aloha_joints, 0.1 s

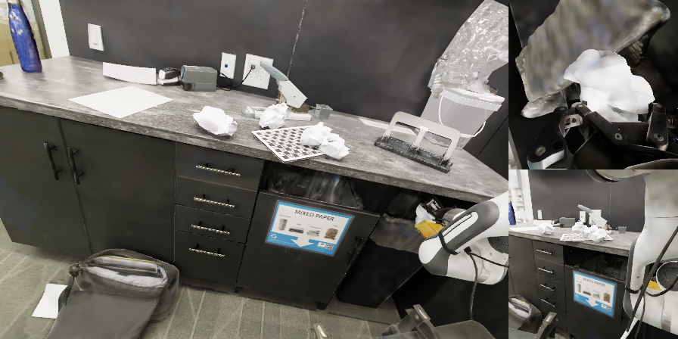R joints -47 73 -2 -92 -24 229 41, 577 -495 -143, 77 -41 -49, 63 62 47, 76. Camera 32 367 358, 82 -24 -52, -18 -97 18
[-0.816, 1.272, -0.040, -1.614, -0.415, 4.000, 0.709, 0.86]

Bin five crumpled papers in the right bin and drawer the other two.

[-0.814, 1.372, -0.024, -1.447, -0.373, 4.030, 0.686, 0.40]
